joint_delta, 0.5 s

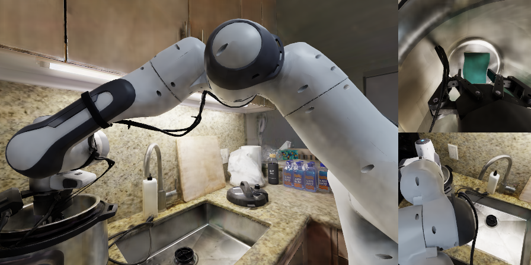R joints 26 31 7 -91 -5 123 120, 588 372 249, 0 0 -100, 100 9 0, 74. Camera 35 401 541, 70 -71 1, -71 -70 -3

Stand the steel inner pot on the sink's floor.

R498476503513503464499480
